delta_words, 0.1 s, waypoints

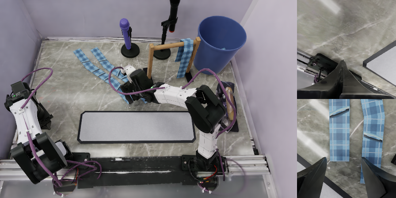R -34 921 546, -48 70 53, 74 1 67, 66. L -392 888 346, -11 99 12, 73 0 68, 0. Camera 980, 5 87 49, 100 -6 0

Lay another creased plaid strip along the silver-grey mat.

R left 8 down 16 near 2 tipaway 0 open 1 L near 1 tipaway 0
